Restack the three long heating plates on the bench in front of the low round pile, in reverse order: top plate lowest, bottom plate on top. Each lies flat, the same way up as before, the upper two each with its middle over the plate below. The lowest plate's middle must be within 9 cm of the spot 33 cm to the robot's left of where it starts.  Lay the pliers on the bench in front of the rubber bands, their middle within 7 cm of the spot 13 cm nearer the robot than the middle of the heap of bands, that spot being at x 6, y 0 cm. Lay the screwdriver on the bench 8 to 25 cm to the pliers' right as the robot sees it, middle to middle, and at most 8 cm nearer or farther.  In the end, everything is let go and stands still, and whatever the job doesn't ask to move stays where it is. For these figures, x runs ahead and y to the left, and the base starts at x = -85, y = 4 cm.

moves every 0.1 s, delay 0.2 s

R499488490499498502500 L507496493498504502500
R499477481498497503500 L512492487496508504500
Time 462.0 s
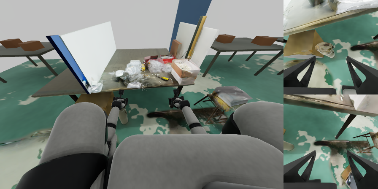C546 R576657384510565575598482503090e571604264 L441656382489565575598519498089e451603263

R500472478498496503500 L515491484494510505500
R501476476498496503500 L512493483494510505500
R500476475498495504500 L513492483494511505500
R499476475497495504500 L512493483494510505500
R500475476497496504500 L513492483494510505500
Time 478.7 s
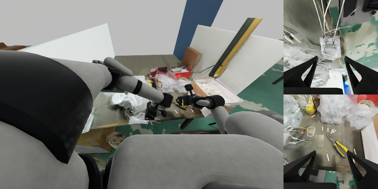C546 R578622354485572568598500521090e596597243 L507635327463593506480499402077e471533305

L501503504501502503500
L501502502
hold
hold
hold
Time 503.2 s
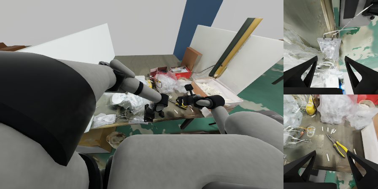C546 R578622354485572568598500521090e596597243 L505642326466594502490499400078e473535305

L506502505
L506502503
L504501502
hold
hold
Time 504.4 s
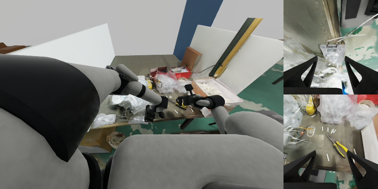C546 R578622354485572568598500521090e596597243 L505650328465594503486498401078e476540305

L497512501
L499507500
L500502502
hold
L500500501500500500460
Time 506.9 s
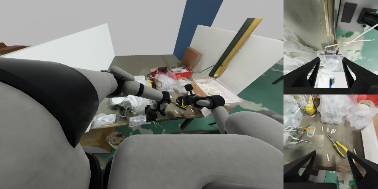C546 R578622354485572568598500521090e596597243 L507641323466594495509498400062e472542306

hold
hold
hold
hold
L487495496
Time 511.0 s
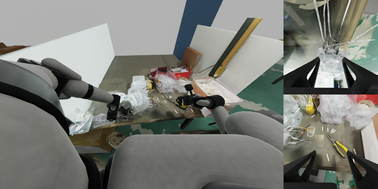C546 R578622354485572568598500521090e596597243 L437648328467594495511499401062e437527290

hold
hold
hold
hold
L500499500500500500519
L500499500500500501519
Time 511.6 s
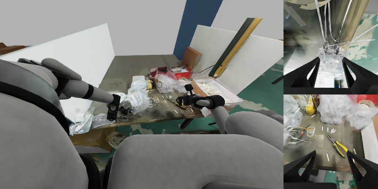C546 R578622354485572568598500521090e596597243 L437648328466594496511499401062e437527290

L500500499500500500517
hold
hold
hold
hold
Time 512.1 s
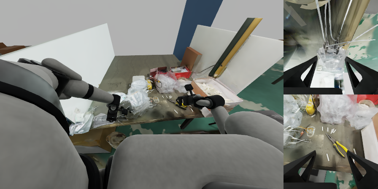C546 R578622354485572568598500521090e598595244 L437647328466594496511499401079e437525289

R505508500497494497490 L500486500
R509517500495488493490 L500472501
R512520500494485491484 L499462499
R512519500494485490489 L496462493
R512517501494486491484 L497467483
R510514501495488493490 L498471482
R509510501497491494500 L498477484e489485480
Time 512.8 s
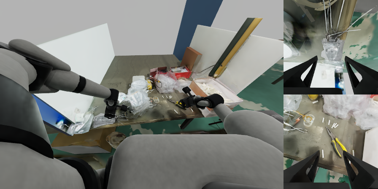C546 R582631354480580556589492544062e609584247 L438632328467594498509501400079e435516284

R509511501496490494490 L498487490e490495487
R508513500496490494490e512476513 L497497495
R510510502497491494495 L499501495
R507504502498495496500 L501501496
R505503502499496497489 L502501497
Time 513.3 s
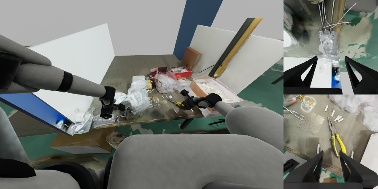C546 R586638354479586547579487560046e615574252 L436626324466594497510501401079e432510279

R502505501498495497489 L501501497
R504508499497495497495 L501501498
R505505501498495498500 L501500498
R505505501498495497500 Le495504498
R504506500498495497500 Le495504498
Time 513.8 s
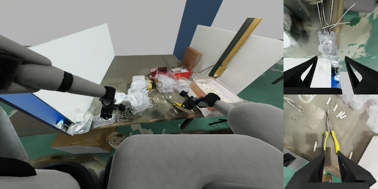C546 R588641354480588543574485566035e616570255 L436626323466594496510500401079e432510279

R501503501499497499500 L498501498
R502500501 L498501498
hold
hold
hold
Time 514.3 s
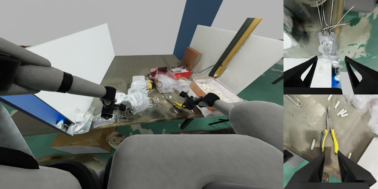C546 R589642354481589541571484569035e617568256 L437626323466594497510500400079e431511278

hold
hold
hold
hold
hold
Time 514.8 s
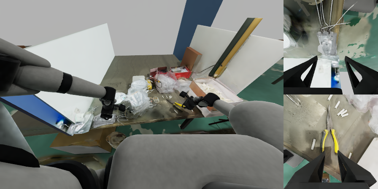C546 R589642354481589540570484569035e617569256 L437626323466594496510500401079e431511278

R493500496500504500500
R487499493500508500500
R484498492501508500500
R488500496501505501500
R493500497501505500500
R494499496501505500500
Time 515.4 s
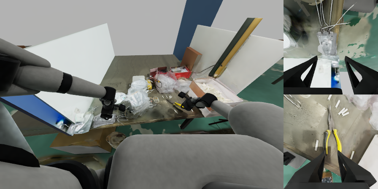C546 R585642352485590541576483563035e615572255 L437626323466594496510500401079e431511278

R490499495500504501500
R492500496500504500500
R492499497501505500500
R491499496501505501500
R493499496500504501500
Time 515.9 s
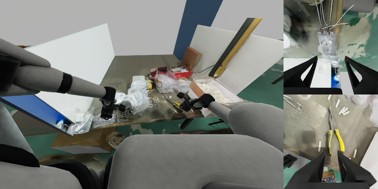C546 R582642350489590543580483557035e613576254 L437626323466594496510500401079e431511278

R497499498
hold
hold
hold
R496511509501502499500
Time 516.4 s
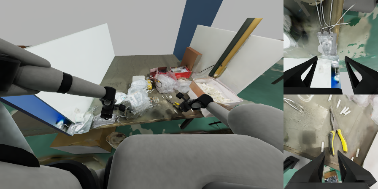C546 R581642349489590543582484555035e611579254 L437626323466594496510500401079e431511278

R493523517501503499500
R495517513
R498510514
R499514518
R498516510
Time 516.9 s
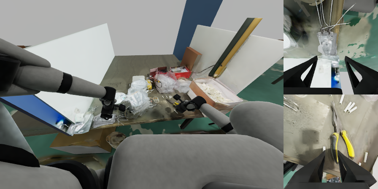C546 R579649354490590543583483553035e607583257 L437626323466594496510500401079e431511278

R497509502
R500502502501500501465
R500500501501500500465
R500500500500500500480
R500501500500500500483
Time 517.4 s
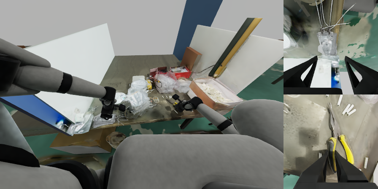C546 R578653356491589544583482552018e605584259 L437626323466594496510500401079e431511278

R500501500500500500483
R500501500500500500483
R496491497
R491482494
R488475494
R490472497
R497482499
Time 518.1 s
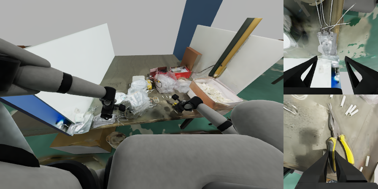C546 R574648353490590543583484553018e605584258 L437626323466594496510500401079e431511278

R500493501
R503498501
R502497502
R502497502
R502497502
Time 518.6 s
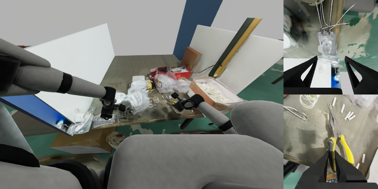C546 R573645353490590544583483553018e606584258 L437626323466594496510500401079e431511278

R502497502
R501497501
R500498501
R500498501
hold
hold
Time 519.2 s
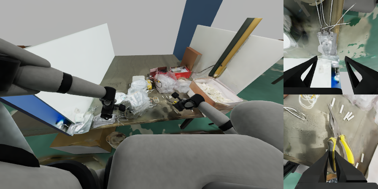C546 R574645353491589544583483552018e607582258 L437626323466594496510500401079e431511278

R491499497500492500490
R483499494500484500490
R477499491499479501490
R481499492499480500490
R483498493500481499490
R481497494500480500490
R480498492499480500490
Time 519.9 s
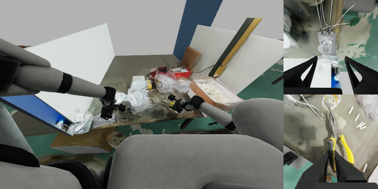C546 R565645349478589539564483575018e612574260 L437626323466594496510500401079e431511278

R481498492499481500490
R485500493500481500490
R487502493499480500490
R493510494499487499490
R496514496499495499490
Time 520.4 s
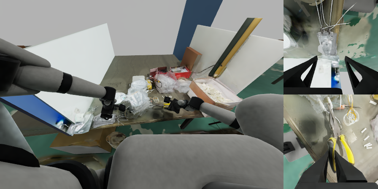C546 R554643345464589529533483593018e614568262 L437626323466594496510500401079e431511278

R496514496498498500490
R492512495498497501490
R494511495499497501490
R496512494
R498512495
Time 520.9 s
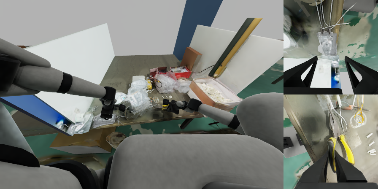C546 R553648345464589527528482594018e613569263 L437626323466594496510500401079e431511278

R498512495
R497511496
R497509495
R498506496
R498504496
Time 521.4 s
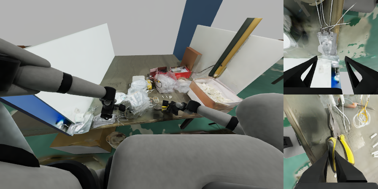C546 R553651345464589527528483595018e612570263 L437626323466594496510500401079e431511278

R498504496
R498504496
R498504496
R499503497
R499502497
R499501498
hold
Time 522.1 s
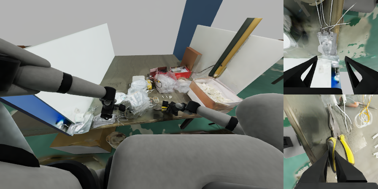C546 R553652344463589527527483595018e612571263 L437626323466594496510500401079e431511278

hold
hold
R500500500500500500517
R500500500500500500517
R500500500500500500515
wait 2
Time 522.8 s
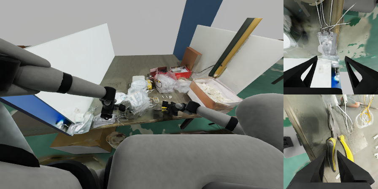C546 R552652344463589526527483595033e612570263 L437626323466594496510500401079e431511278

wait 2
R502482501
R504463502
R504468508498507500500
R505483515497514500500
R497496513495517502500
